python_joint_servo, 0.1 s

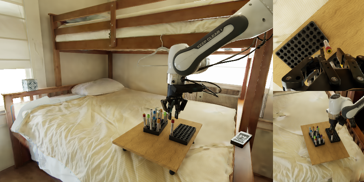R joints -18 6 16 -122 -3 129 28, 554 -22 335, -1 0 -100, 47 88 0, 34. Camera 194 599 617, 69 -69 -22, -70 -71 3
arm.servo_j([-0.320, 0.113, 0.286, -2.132, -0.052, 2.243, 0.487])
arm.gripper.move(0.034)

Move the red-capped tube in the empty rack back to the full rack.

arm.servo_j([-0.319, 0.135, 0.283, -2.160, -0.065, 2.298, 0.496])
